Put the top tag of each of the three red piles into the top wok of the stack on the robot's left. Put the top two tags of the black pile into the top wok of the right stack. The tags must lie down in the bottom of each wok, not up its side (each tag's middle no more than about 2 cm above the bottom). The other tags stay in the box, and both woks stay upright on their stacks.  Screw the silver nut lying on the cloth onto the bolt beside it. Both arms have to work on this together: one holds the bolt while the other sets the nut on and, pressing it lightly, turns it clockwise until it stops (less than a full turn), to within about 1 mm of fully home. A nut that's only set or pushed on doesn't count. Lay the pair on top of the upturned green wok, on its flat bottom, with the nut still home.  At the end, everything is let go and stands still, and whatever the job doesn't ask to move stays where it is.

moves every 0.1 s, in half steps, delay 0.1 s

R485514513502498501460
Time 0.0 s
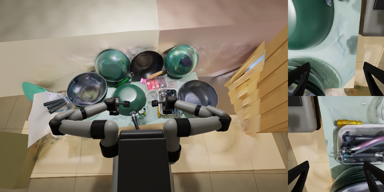C562 R544783372501600500498500600089e598697320 L450783370499600503504503400089e398696313

R464528520503492502460
R450540529505490504460
R443544532505490504470
R443546532505490504486e469540550
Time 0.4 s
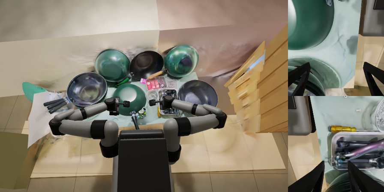C562 R537789378500600504493496600027e595702326 L450783370499600503504503400089e398696313

R441544533506490505500e466538547
R441542530504488505500
R437540532504488505500
R445550528504488505500
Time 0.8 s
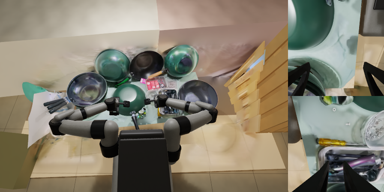C562 R528798386498600507488493599023e589711334 L450783370499600503504503400089e398696313

R449558524504488505500
R454558523505492504500
R465556516502494504500
R473550509
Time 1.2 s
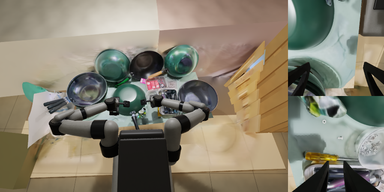C562 R522808391496600509483490598023e584718339 L450783370499600503504503400089e398696313

R485542506
R485532503
R486524505
R486520505
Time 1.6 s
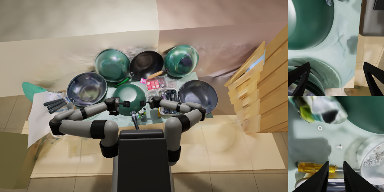C562 R521816392496600509482491598023e581724340 L450783370499600503504503400089e398696313

R488518503
R489516501
R489512501
R489510501
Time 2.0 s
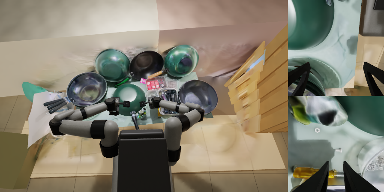C562 R521820393496600509482491598023e580727340 L450783370499600503504503400089e398696313

R489510501
R489512501
R492510501
R490504500
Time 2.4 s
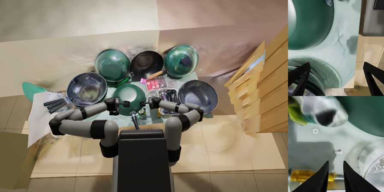C562 R521822393496600509482491598023e580728340 L450783370499600503504503400089e398696313

R489500501
R489500501
R489500501
R492500501
R493500499
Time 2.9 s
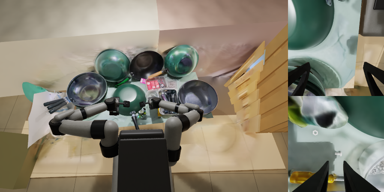C562 R520822393495599509482490598023e579728340 L450783370499600503504503400089e398696313

R496500499
hold
hold
hold
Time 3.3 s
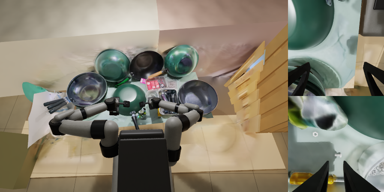C562 R520822393495599509482490598023e579728340 L450783370499600503504503400089e398696313

hold
R499504502
R499510504
R501512506
R503510502
R500508503
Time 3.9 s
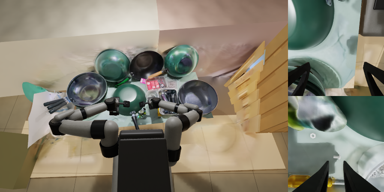C562 R519824394495599509482490598023e579729340 L450783370499600503504503400089e398696313

R502510504500498500500
R502512504
R503510502
R502508501
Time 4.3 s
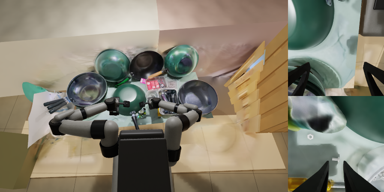C562 R520825394495599509481490598023e578730341 L450783370499600503504503400089e398696313

R500510503
R503512502
R502510501
R500508500
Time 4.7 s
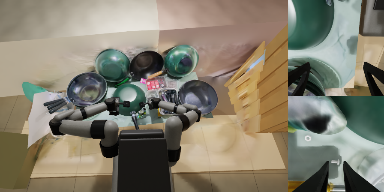C562 R519827395494599509481490598023e577731341 L450783370499600503504503400089e398696313

R502506501
R503506500
R503506500
R502506501
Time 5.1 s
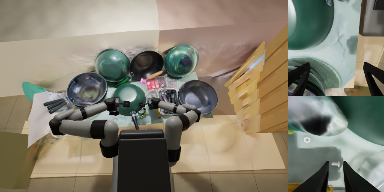C562 R519828395494599509481490598023e577732341 L450783370499600503504503400089e398696313

R502506501
R503506500
R503508500
R500500500
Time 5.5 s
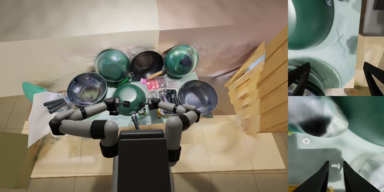C562 R519829395494599509480490598023e577733341 L450783370499600503504503400089e398696313

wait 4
R501500498500500500486
R501500498500500500486
R503502500500500500494
hold
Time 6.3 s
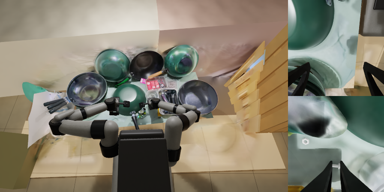C562 R519829395494599509480490598012e577733341 L450783370499600503504503400089e398696313

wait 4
R501498493
R500496487
R503496482
R506498479
R508500481
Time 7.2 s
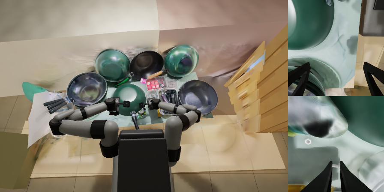C562 R519828393494599511480488597012e578732340 L450783370499600503504503400089e398696313

R507502485
R505504484
R505504481
R505504484
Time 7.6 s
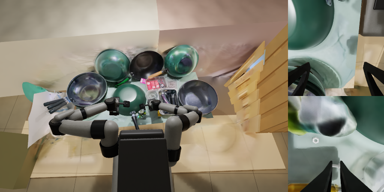C562 R519828391494599511480488597012e579732339 L450783370499600503504503400089e398696313

R505504486
R505504486
R503504487
R502504491
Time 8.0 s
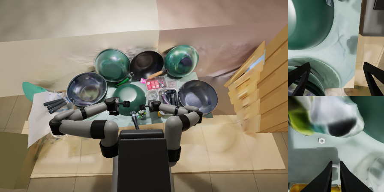C562 R520828389494599511480488597012e580732338 L450783370499600503504503400089e398696313

R501502496
R501502496
R501500496
R504502495
R501500496
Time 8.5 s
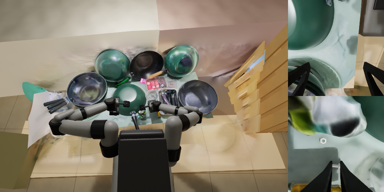C562 R520829389494599511480488597012e580732338 L450783370499600503504503400089e398696313

hold
hold
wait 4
R500500500500500500508
R500500500500500500508
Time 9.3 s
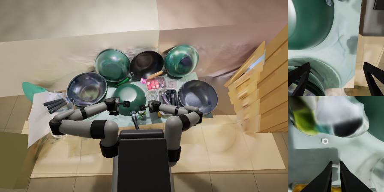C562 R520829389494599510480489597013e580732338 L450783370499600503504503400089e398696313

R500500500500500500506
hold
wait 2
R500492500498502503500
R500482500494504508500
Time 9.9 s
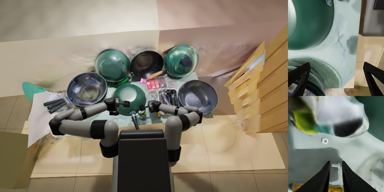C562 R520829388494599510481489598019e580732338 L450783370499600503504503400089e398696313

R493476499492508514500
R486472502491510518500
R475484490490508520500
R472500478488508519500
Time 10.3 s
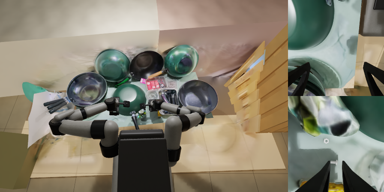C562 R518824387483598504488494599019e583731336 L450783370499600503504503400089e398696313

R470506477489508517500
R473504486492506517500
R478502496496504512500
R487506500499504507500
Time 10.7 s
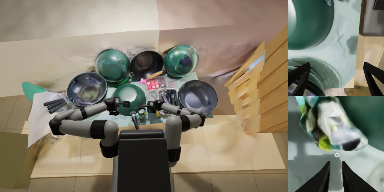C562 R513825383474596498493500600019e583734335 L450783370499600503504503400089e398696313

R490510503
R492510504
R491506505
R491508508
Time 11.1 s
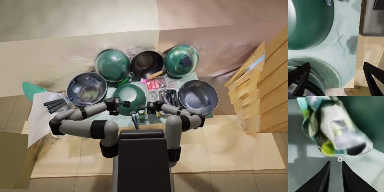C562 R512827381473596498494501600019e583735334 L450783370499600503504503400089e398696313

R494510508
R497508508
R497504510
R498506509
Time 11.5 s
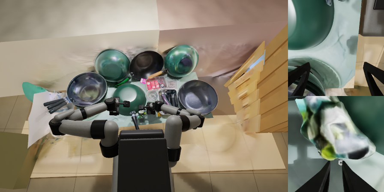C562 R511828381472596497494501600019e582736334 L450783370499600503504503400089e398696313

R498506509
R499504507
R501504506
R502504504
R501504506
R502504504
R502504504
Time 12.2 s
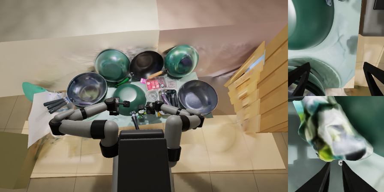C562 R511828382471596498494500600019e582736334 L450783370499600503504503400089e398696313

R502504501
R502504501
R502502501500500500508
R502498501500500500508
R504498505500500500505
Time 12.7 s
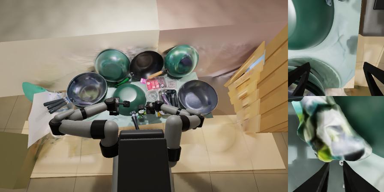C562 R510828382471596498494500600024e582736334 L450783370499600503504503400089e398696313

R500498510
R500498510
R502502507
R502504504
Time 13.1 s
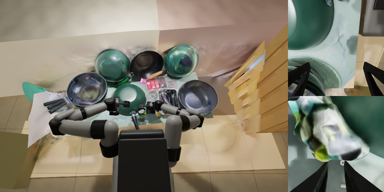C562 R510828383471596499494499600026e582737334 L450783370499600503504503400089e398696313

R502506504
R503506502
R504506498
R505506496
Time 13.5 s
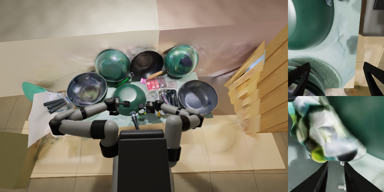C562 R510828384471596499494499600026e582737335 L450783370499600503504503400089e398696313

R504506498
R504506498
R505506496
R505506496
R505506496
R505506496
R508506496
R512506494
R515504491
R519504492
R516504492
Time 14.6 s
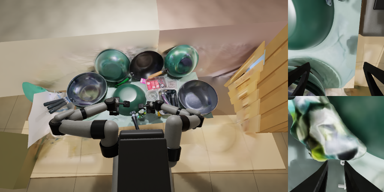C562 R512828384471596499493499600026e582736334 L450783370499600503504503400089e398696313

R512504491
R513504490
R515504491
R513502493
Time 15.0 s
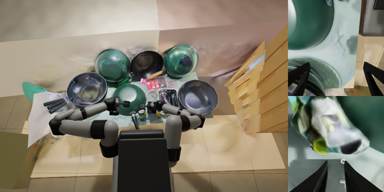C562 R513828384471596499493499600026e583736333 L450783370499600503504503400089e398696313

R513502493
R509502495
R505502494
R501502493
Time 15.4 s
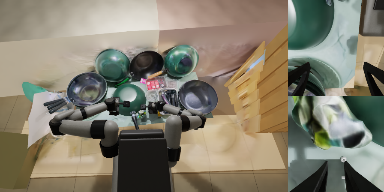C562 R515829383472596499493499600026e584735333 L450783370499600503504503400089e398696313

R501502496
hold
R501500496
R501500496
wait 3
R501492498499500489500
R501484498500500477500
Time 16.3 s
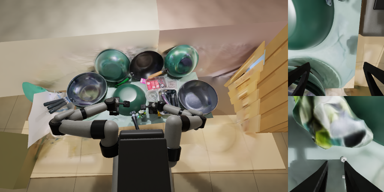C562 R516829383474596499495500600026e583735334 L450783370499600503504503400089e398696313

R496482505501500473500
R488480516502498474500
R483482525506498479500
R486488525505498484500
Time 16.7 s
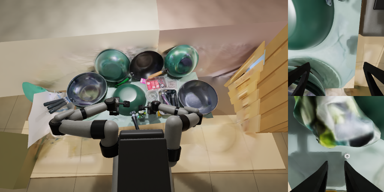C562 R516827382490599498495502600026e579734338 L450783370499600503504503400089e398696313

R491494518502498484500
R492494517503498487500
R491490518503498492500
R496490512
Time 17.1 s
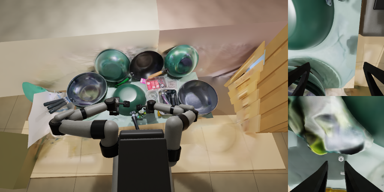C562 R514827384499600498495501600026e574734342 L450783370499600503504503400089e398696313

R500492510
R501494508
R501494508
R498494506
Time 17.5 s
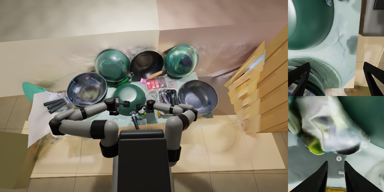C562 R514827385500600499495501600026e573734342 L450783370499600503504503400089e398696313

R498498503
R499498502
hold
hold
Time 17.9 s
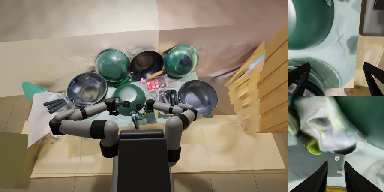C562 R514826385500600499495501600026e573734343 L450783370499600503504503400089e398696313

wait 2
R500506500
R497510500502502501500
R496510499
R493510499
R496510502
R496508502
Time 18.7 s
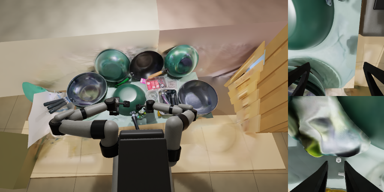C562 R515828385500600499495501600026e572735342 L450783370499600503504503400089e398696313

R496508502
R495508504
R495508504
R500500500500500500500
